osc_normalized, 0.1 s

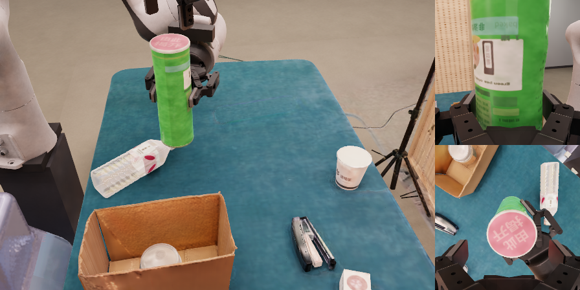R 409 59 420, 3 0 -100, -64 77 -2, 85. L 405 58 269, -24 -97 0, -97 24 1, 63. Camera 466 -561 660, 2 77 -63, 100 -4 -1

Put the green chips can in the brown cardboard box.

[0.000, 0.000, 0.000, 0.000, 0.000, 0.000, -1.00, 0.000, 0.000, 0.000, 0.000, 0.000, 0.000, 0.44]
